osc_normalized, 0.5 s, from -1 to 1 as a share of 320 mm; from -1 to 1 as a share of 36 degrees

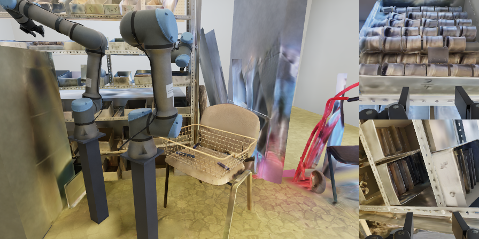R 561 -148 591, 64 48 -60, 61 14 78, 42. L 78 757 826, 69 55 -47, 63 -78 0, 50. Camera -669 -865 647, 82 49 -29, 52 -86 0

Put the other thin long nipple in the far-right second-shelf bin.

[-0.172, -0.119, -0.403, -0.178, 0.439, -0.134, -0.05, 0.000, 0.000, 0.000, 0.000, 0.000, 0.000, -0.13]
